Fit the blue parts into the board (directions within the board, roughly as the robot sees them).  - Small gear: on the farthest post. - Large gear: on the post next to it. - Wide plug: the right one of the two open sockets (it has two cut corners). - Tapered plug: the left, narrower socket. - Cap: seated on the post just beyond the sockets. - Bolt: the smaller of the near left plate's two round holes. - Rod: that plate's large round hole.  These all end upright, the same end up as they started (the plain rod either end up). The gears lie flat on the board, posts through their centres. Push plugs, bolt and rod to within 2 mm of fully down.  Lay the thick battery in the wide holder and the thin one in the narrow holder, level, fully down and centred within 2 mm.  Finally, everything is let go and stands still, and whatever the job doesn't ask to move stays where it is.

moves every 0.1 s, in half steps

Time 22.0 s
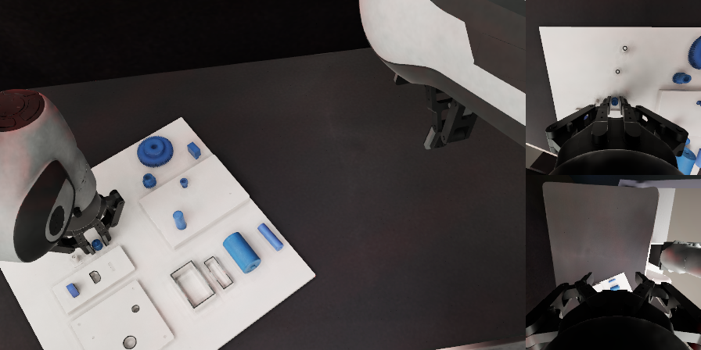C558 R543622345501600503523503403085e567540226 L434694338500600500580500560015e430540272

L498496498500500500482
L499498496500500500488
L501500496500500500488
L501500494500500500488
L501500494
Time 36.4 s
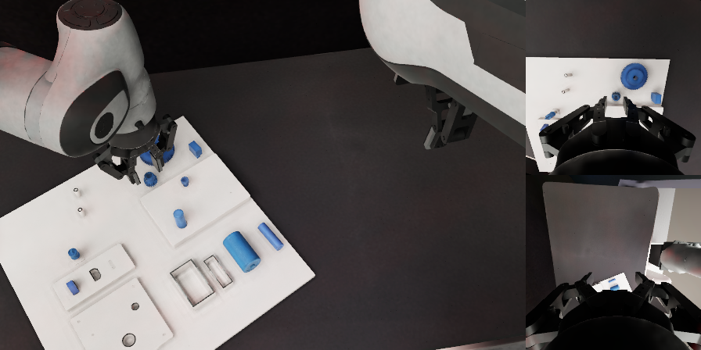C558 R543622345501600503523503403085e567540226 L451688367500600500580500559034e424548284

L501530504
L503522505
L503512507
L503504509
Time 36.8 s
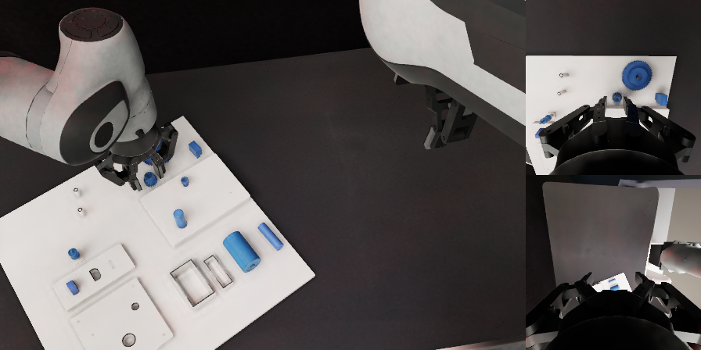C558 R543622345501600503523503403085e567540226 L451691366500600500581500559034e423550286

L502500511
L500498510
L501500508
L499502504
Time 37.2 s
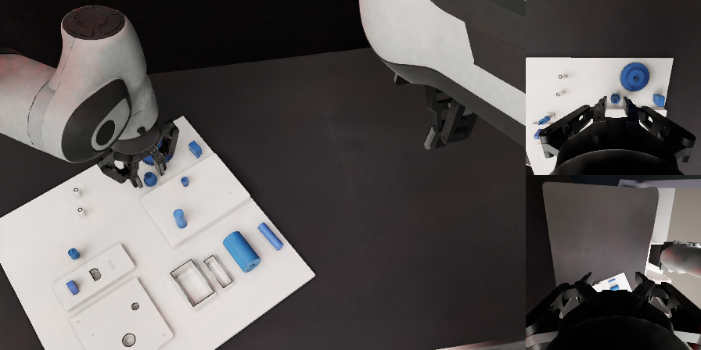C558 R543622345501600503523503403085e567540226 L451691367500600500581500559034e424550286

hold
hold
hold
hold
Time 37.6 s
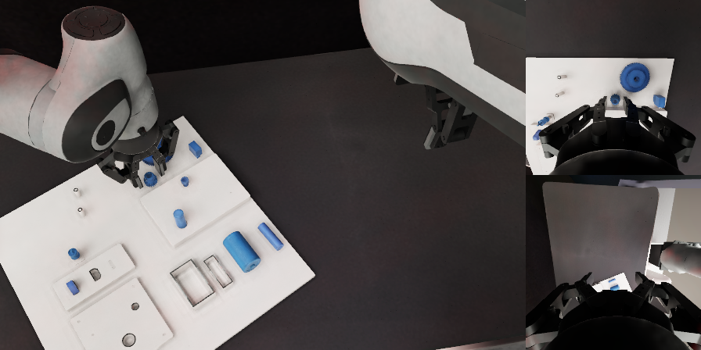C558 R543622345501600503523503403085e567540226 L451692367500600500581500559034e424550286

hold
hold
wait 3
L498498498500500500466
L498498498500500500466
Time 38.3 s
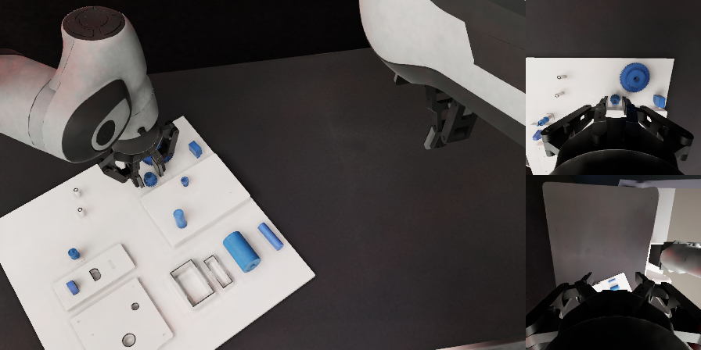C558 R543622345501600503523503403085e567540226 L451692367500600500581500559025e424550287

L498498498500500500470
L498498498500500500479
L498498498500500500486
L498498498500500500486
L498498498500500500486
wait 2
L498482498
L498468498
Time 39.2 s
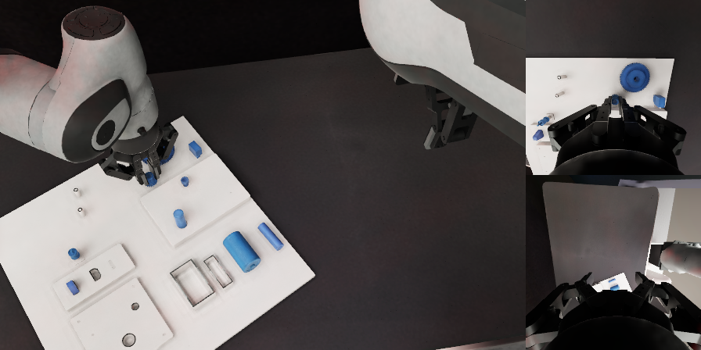C558 R543622345501600503523503403085e567540226 L451691367500600500581500559014e424550286

L489450496
L479436492
L456442484504500503490
L439456475507500505490
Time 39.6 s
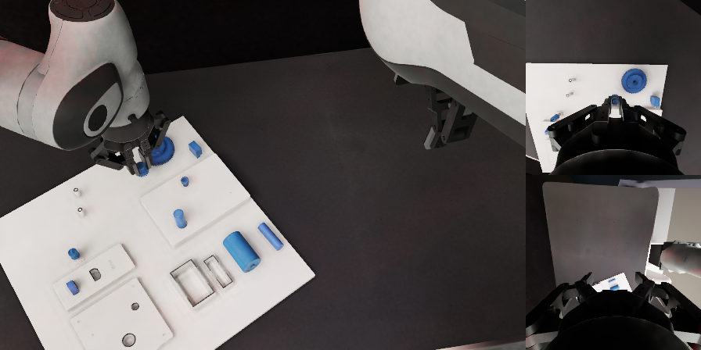C558 R543622345501600503523503403085e567540226 L448685368498600501580501559014e424547282

L416474461513500508490
L398488454515502509490
L394494455519502509490
L396496457519504509490
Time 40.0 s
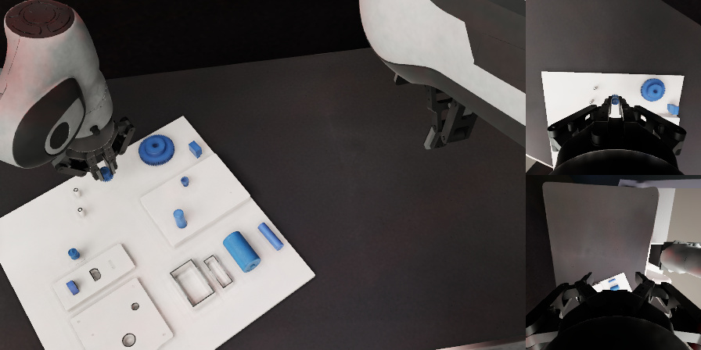C558 R543622345501600503523503403085e567540226 L433683364493600506580502561014e423543276

L417498465517504509490
L436500470515504507490
L463508479513504504490
L482514487510502502490
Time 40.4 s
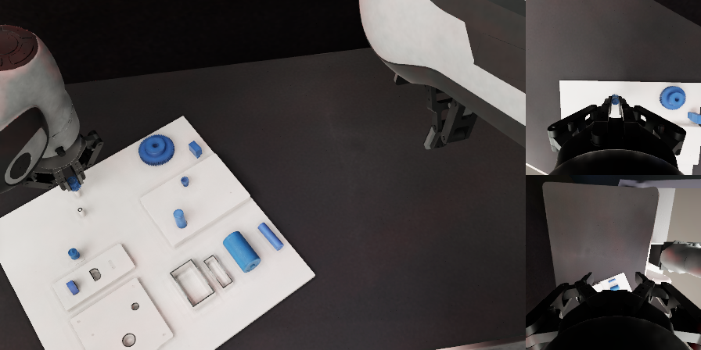C558 R543622345501600503523503403085e567540226 L422685360489599511580502559014e422542273

L497512491508502499490
L507508497507500497490
L512504500505500497490
L514504502
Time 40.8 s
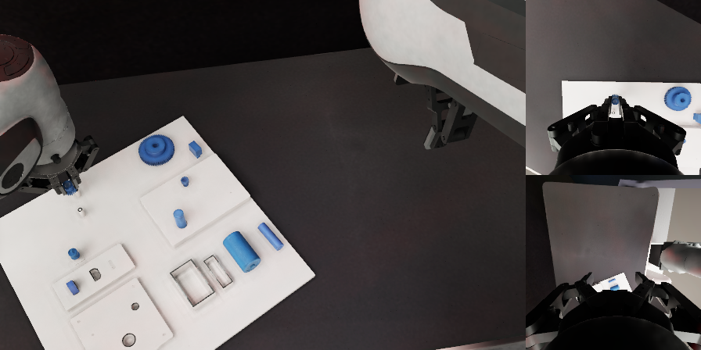C558 R543622345501600503523503403085e567540226 L421685359488599512580502559014e422542273

L512504502
L512502502
L510504502
L506504499
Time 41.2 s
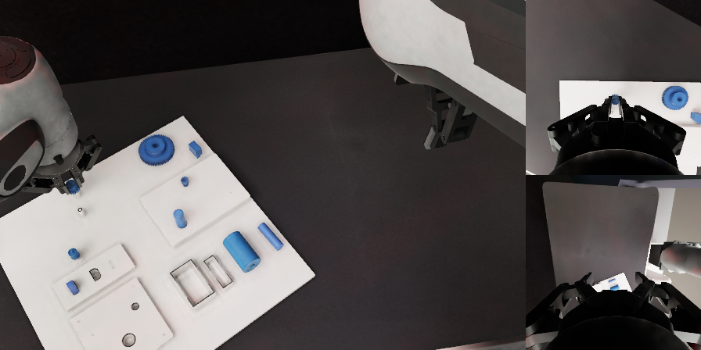C558 R543622345501600503523503403085e567540226 L422685360489598514581501559014e422542273

hold
hold
hold
hold
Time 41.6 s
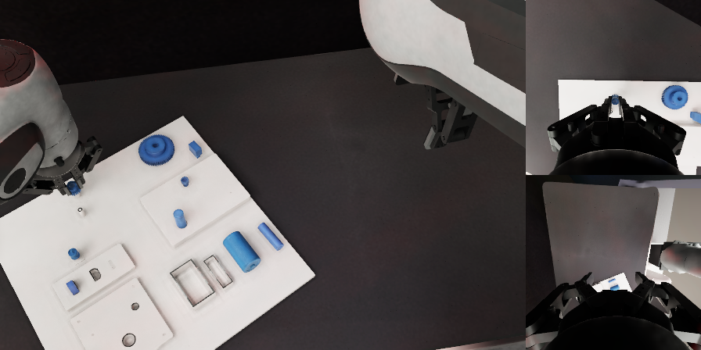C558 R543622345501600503523503403085e567540226 L422686359489598514580500559014e422542274

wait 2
L499500504
L497500508
L497504508
L497510508
L499512508
L499514508
L498510510
L498508514
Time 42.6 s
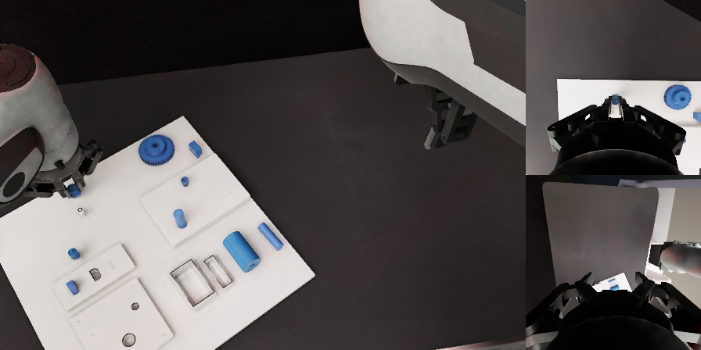C558 R543622345501600503523503403085e567540226 L422687359490598514580500559014e422543274

L495506515
L495508517
L495508515
L493508515
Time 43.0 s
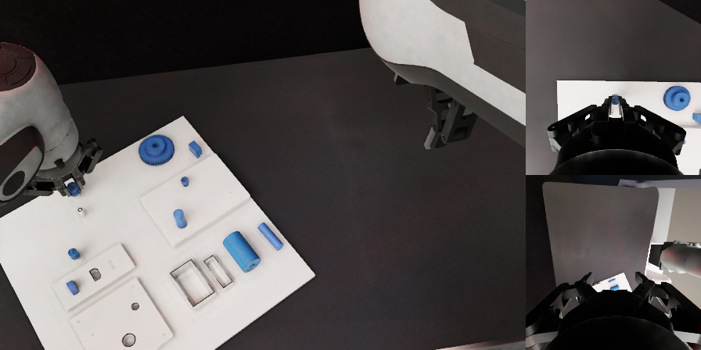C558 R543622345501600503523503403085e567540226 L422687360489598514581500559014e422543275

L494508513
L494506511
L494506509
L494504509
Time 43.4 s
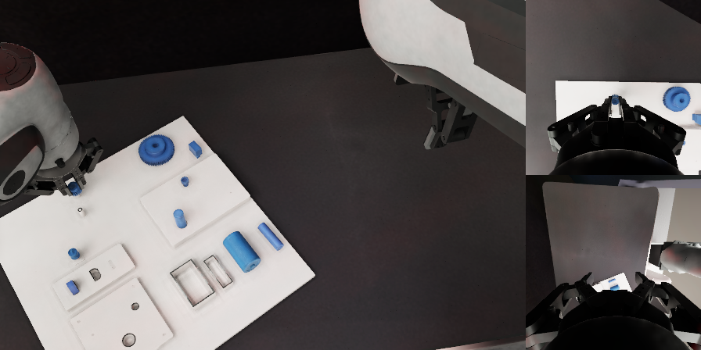C558 R543622345501600503523503403085e567540226 L422688360490598514581500559014e421543275

L494504509
L495502507
L495498507
L495496507
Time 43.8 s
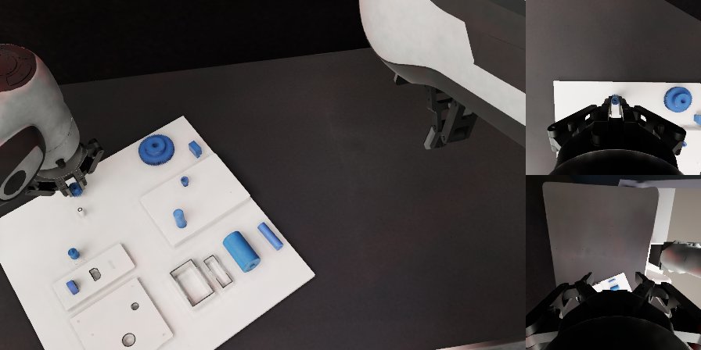C558 R543622345501600503523503403085e567540226 L422689360490599514581500559014e421544276

L495494507
L495494505
L495494505
L495494505
L495494505
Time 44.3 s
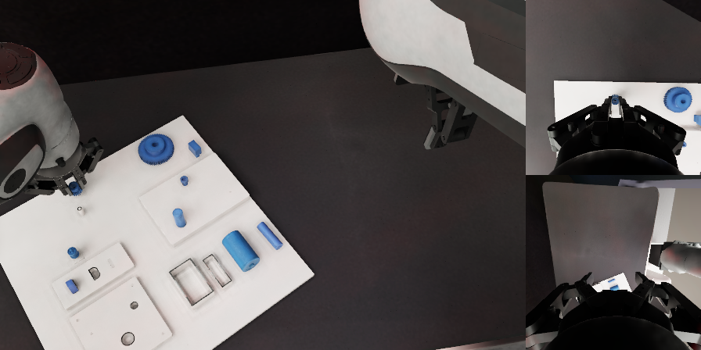C558 R543622345501600503523503403085e567540226 L422689361490599514581500559014e421544276

L495496503
L498496502
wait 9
L501502492496500497490
L504504487495500495490
L504506487491500492490
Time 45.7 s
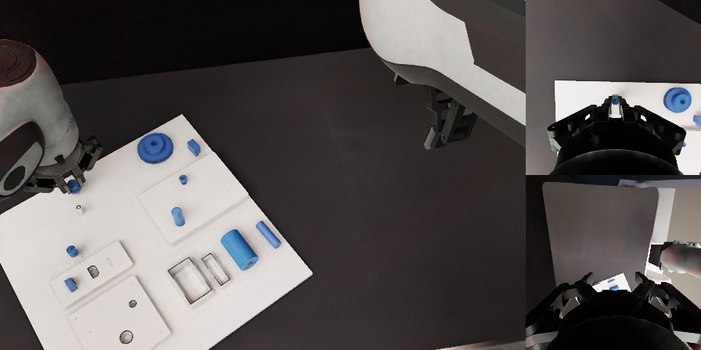C558 R543622345501600503523503403085e567540226 L421688361490599513580500560014e420544276

L504510489488500490490
L504512489486502489490
L504518489484502487490
L504522489484502485490
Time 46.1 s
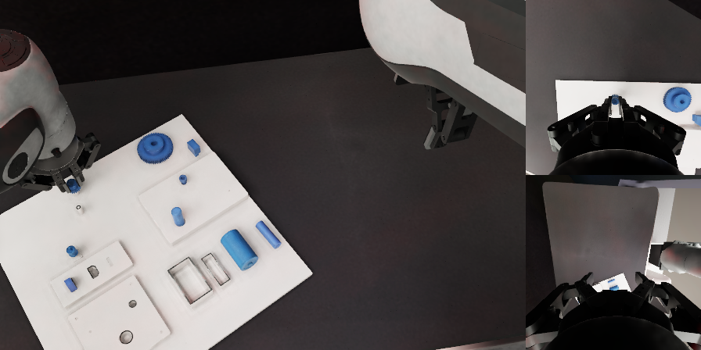C558 R543622345501600503523503403085e567540226 L421688362492599509580501560014e419544276

L504526489482500485490
L504528489484500485490
L504530489484500485490
L506530489488502488490
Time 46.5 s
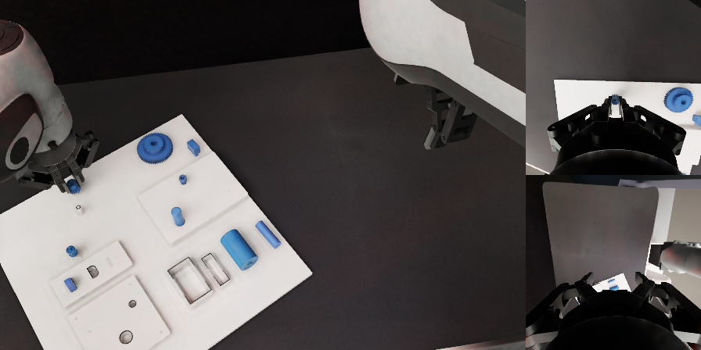C558 R543622345501600503523503403085e567540226 L421689362495600504580502560014e417545277

L506530489490502488490
L506528489492502490490
L506524487494500491490
L506520487495500491490
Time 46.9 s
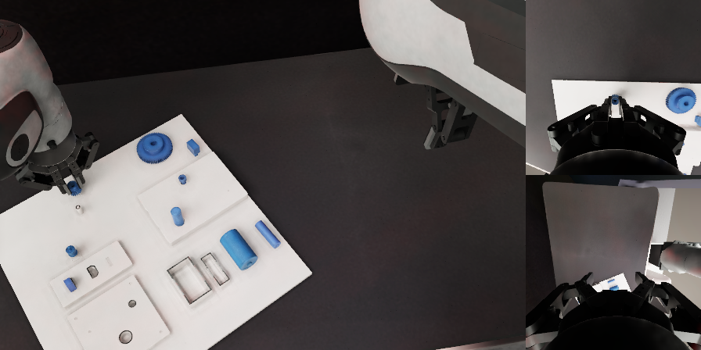C558 R543622345501600503523503403085e567540226 L421690362496600502580502560014e416546279

L506518487495500491490
L508518487495500491490
L508518487495500491490
L508518487495502493490
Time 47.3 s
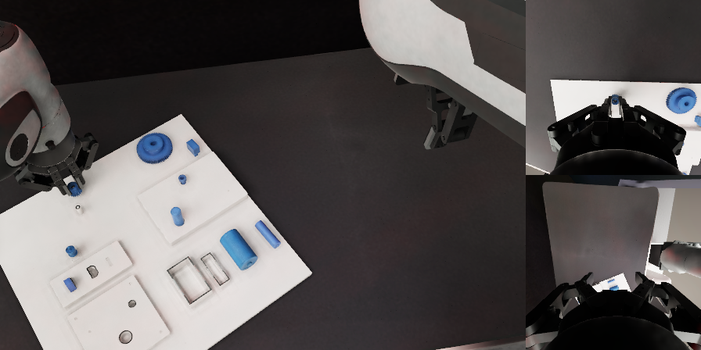C558 R543622345501600503523503403085e567540226 L421691362498600502580501560014e415547279

L508514489497502495490
L508510489
L508506489
L508504489
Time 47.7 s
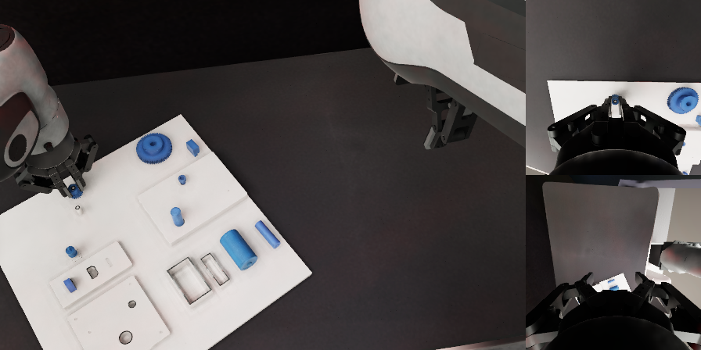C558 R543622345501600503523503403085e567540226 L421692362499600501581500559014e414548279

L508504489
L508504491
L508504491
L508504491
L508504491
L508504491
L508504491
L508504491
L505502493498500500514
L503500494498500500514
L503500494498500500514
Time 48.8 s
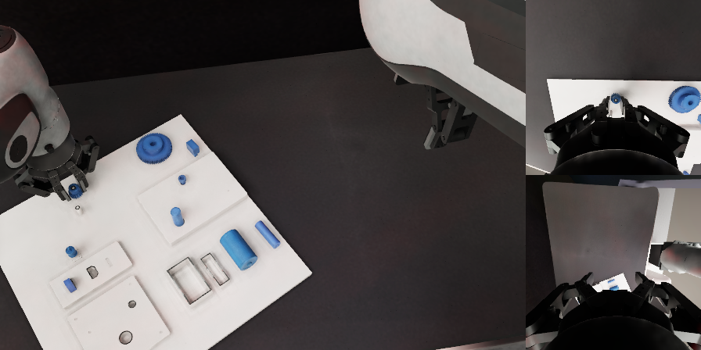C558 R543622345501600503523503403085e567540226 L421692360500600500581501559025e414548279

L502496500500500500506
L499474508
L494452513
L502430525
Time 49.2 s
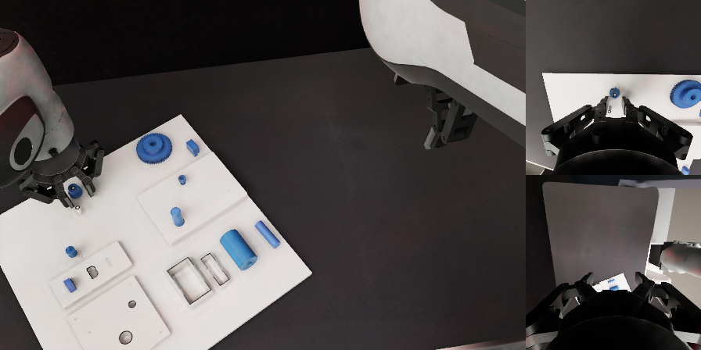C558 R543622345501600503523503403085e567540226 L424692358502600498581500559028e414547279

L509412532506500503500
L530420548505500505523
L548434563505500507523
L577454585505500507520
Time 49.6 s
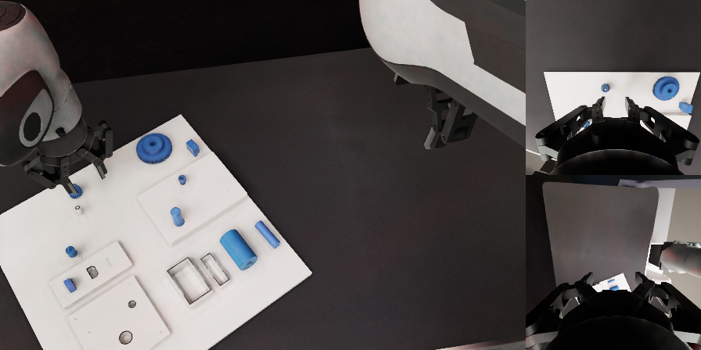C558 R543622345501600503523503403085e567540226 L429685362502600498581499558045e417545277

L600470601505498505511
L607480608503496505500
L603488609504496503500
L578504601503496505500e524546569
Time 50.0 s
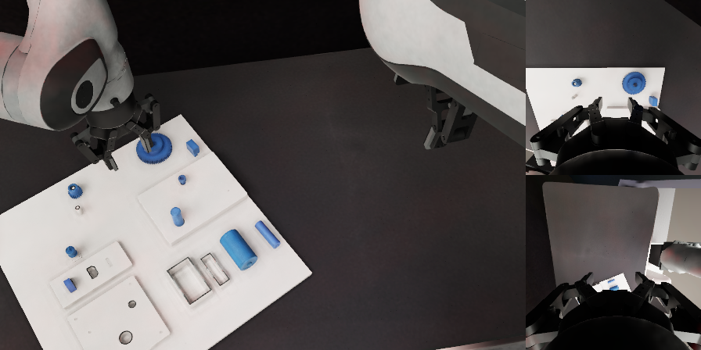C558 R543622345501600503523503403085e567540226 L445682371502600498582499558052e421547282

L555518593505496505500e521548567
L524528573505496507500
L506534558505496507500
L492522547505496507500
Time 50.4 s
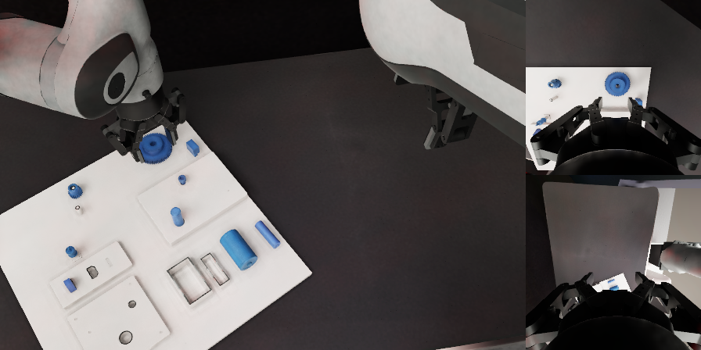C558 R543622345501600503523503403085e567540226 L454687377503600497581500558052e423553290

L485508542507496507500
L485494542507496507500
L486486542509498508500
L487482540509498508500
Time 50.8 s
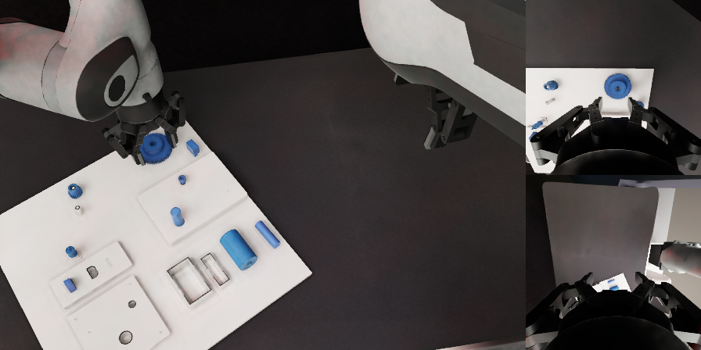C558 R543622345501600503523503403085e567540226 L454689378503600496581500558052e423555292

L487484538509498508500
L490486533507498505500
L494492521505498505500
L498498510
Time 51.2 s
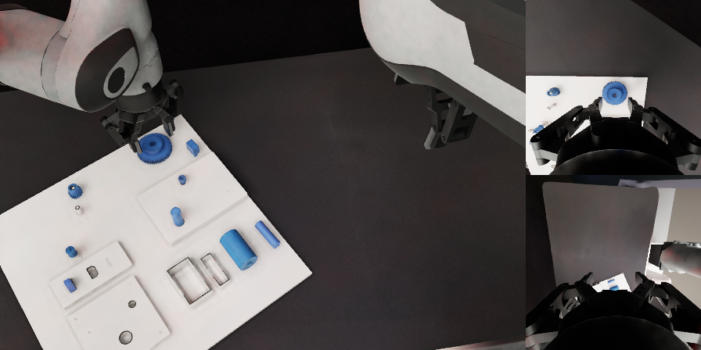C558 R543622345501600503523503403085e567540226 L452687383500600500581500559052e424555292

hold
L501504496
L499502496
hold
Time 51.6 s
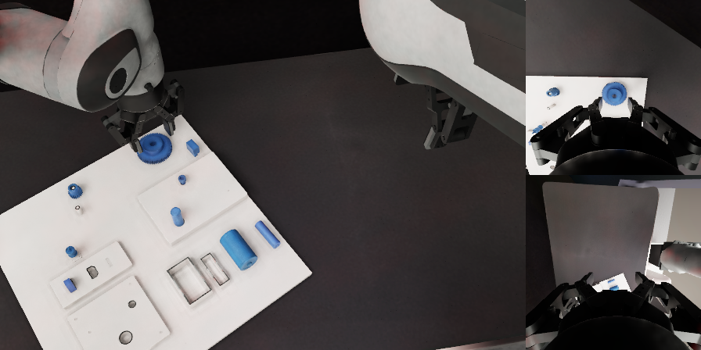C558 R543622345501600503523503403085e567540226 L452687383499600500580500559052e424555292

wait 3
L496506501
L491514505
L491520506
L495524507
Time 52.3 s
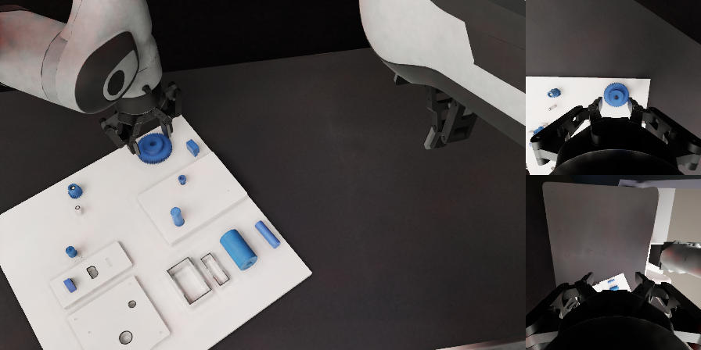C558 R543622345501600503523503403085e567540226 L451689382499600499580501559052e424556293

L498524510
L502520511
L504514513
L506508513
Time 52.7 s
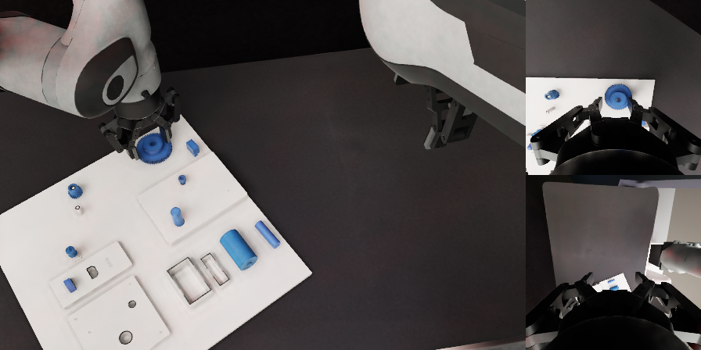C558 R543622345501600503523503403085e567540226 L450691382499600498581502559052e423557294

L506504513
L506502513
L506500513
L505502509
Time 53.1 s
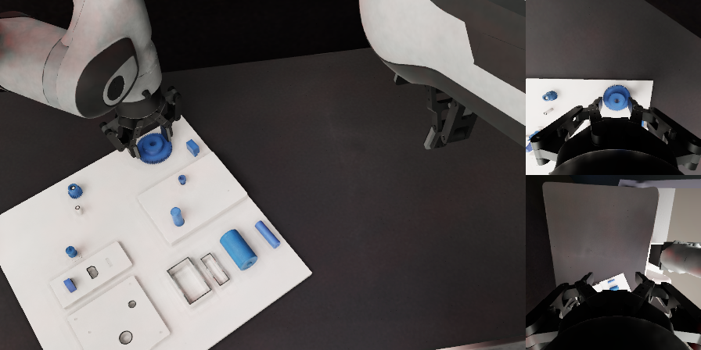C558 R543622345501600503523503403085e567540226 L451691383499600499581501559052e423557294

L503502507
hold
hold
hold
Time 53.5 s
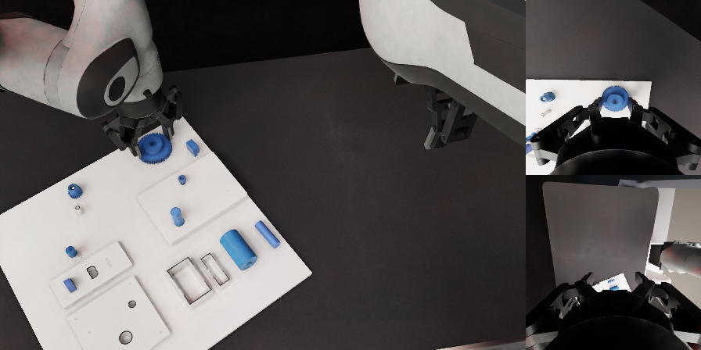C558 R543622345501600503523503403085e567540226 L451692384500600500581500559052e423558295

hold
hold
L500498498500500500460
L500500498500500500460
L500500498500500500460
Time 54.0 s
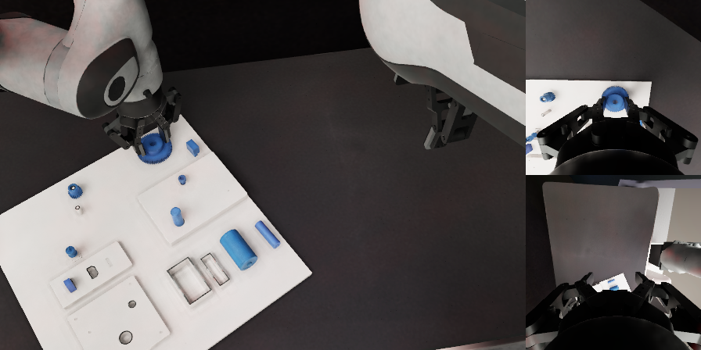C558 R543622345501600503523503403085e567540226 L451692384500600500580500559035e423558295

L500498498500500500461
L500500498500500500469
L500500498500500500469
L498482498500500500469
L498462498
L489446484
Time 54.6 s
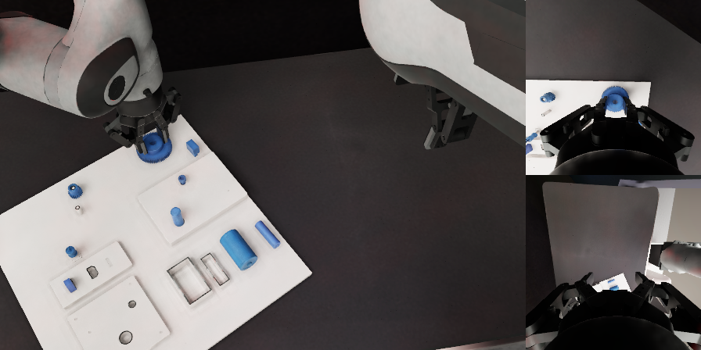C558 R543622345501600503523503403085e567540226 L451691384500600501581500559031e423557294

L477430470
L456438439502500502490
L437452408501502504490
L415468373505502507490
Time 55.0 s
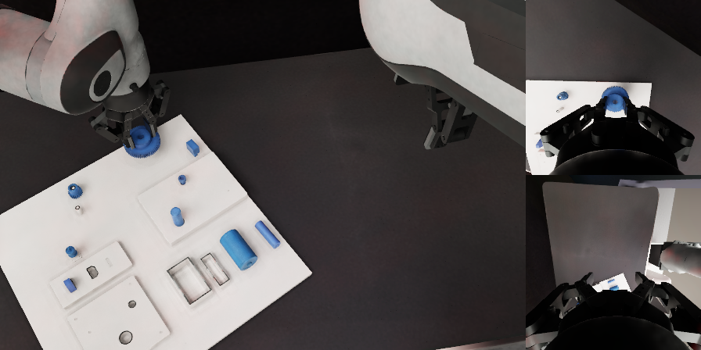C558 R543622345501600503523503403085e567540226 L446685381498600503580500560031e423552288

L400480350509502508490
L397484344511502508490
L397484346510502510490
L411484369510504512490
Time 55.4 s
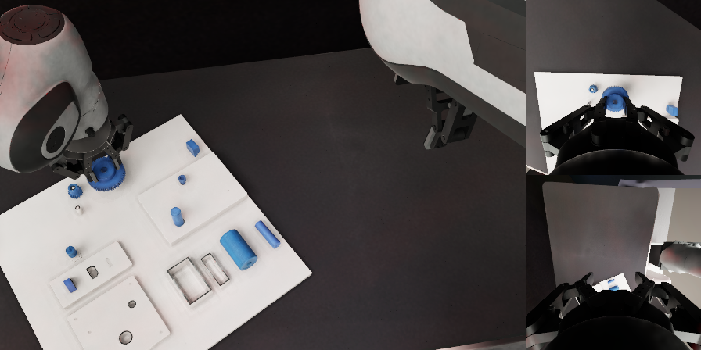C558 R543622345501600503523503403085e567540226 L433685364496600508580498560031e423544277

L428484388508504512490
L451496418505504509490
L470508442503504507490
L482508462
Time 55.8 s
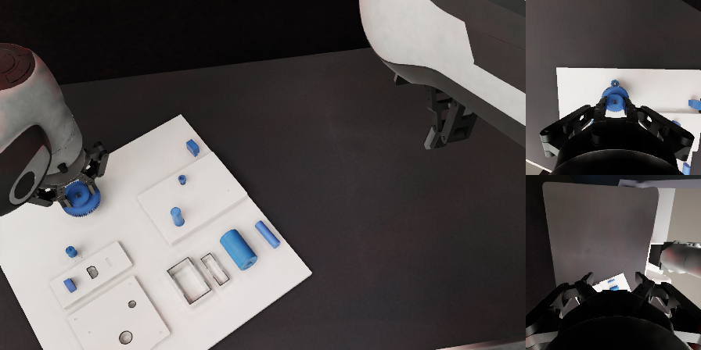C558 R543622345501600503523503403085e567540226 L426685354492599511581500559031e424540271

L490504476
L495500483
L497498485
L497498485
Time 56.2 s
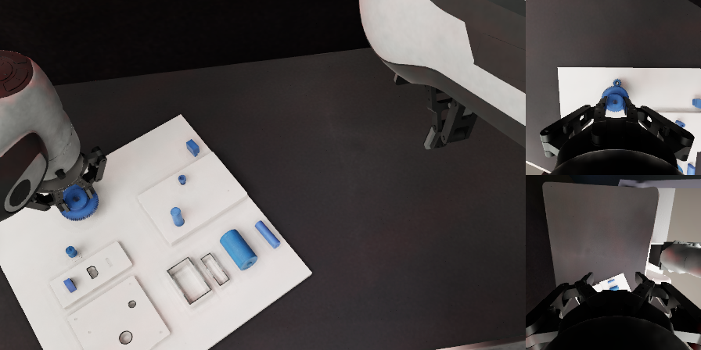C558 R543622345501600503523503403085e567540226 L425686353492599511581500559031e424540271

L497498485
L496496487
L496494489
L497494493
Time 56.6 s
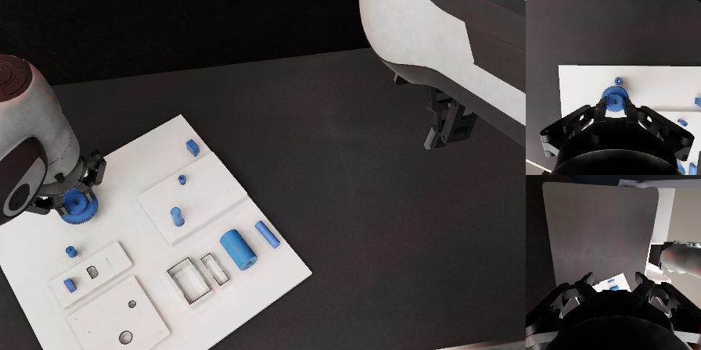C558 R543622345501600503523503403085e567540226 L425686352492599511581500559031e424540270

L497494495
L498496500
hold
hold
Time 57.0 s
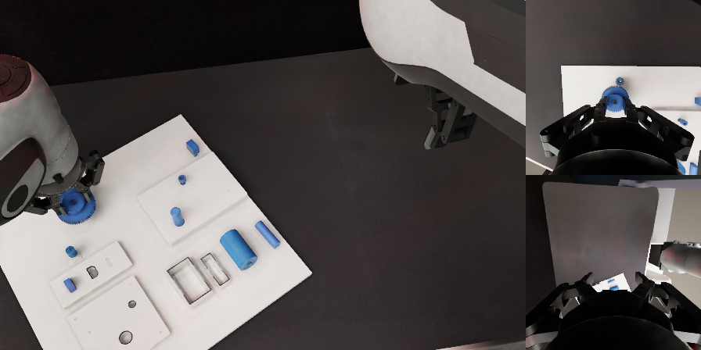C558 R543622345501600503523503403085e567540226 L425685351491599512581500559031e425539269

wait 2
L500508500
L500512500
L500516500
L504516503
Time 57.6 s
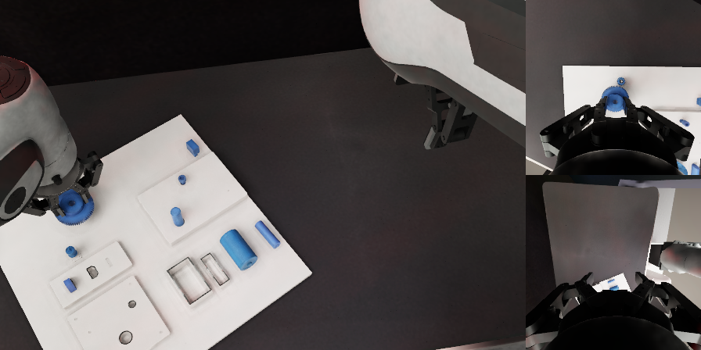C558 R543622345501600503523503403085e567540226 L424686351491599512581501559031e425539269

L505516505
L506516509
L504518511
L502518513
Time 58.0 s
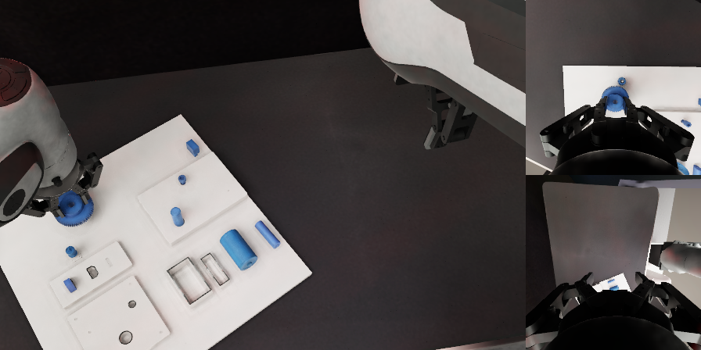C558 R543622345501600503523503403085e567540226 L423686351490599512581501559031e425540269

L502516513
L503514515
L505514515
L505512515
L505512515
L505512515
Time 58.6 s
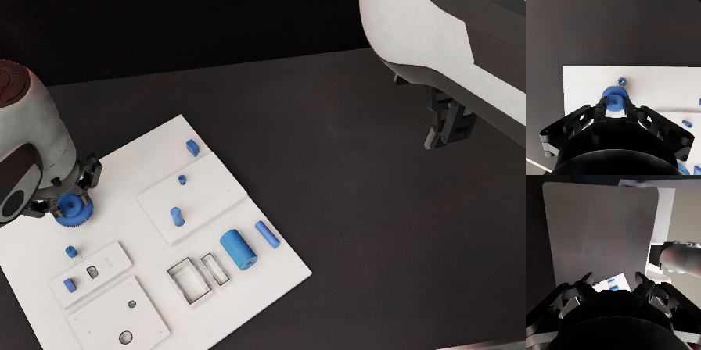C558 R543622345501600503523503403085e567540226 L423687351491599512581501559031e424540270

L503512515
L502510513
L503508509
L501508504
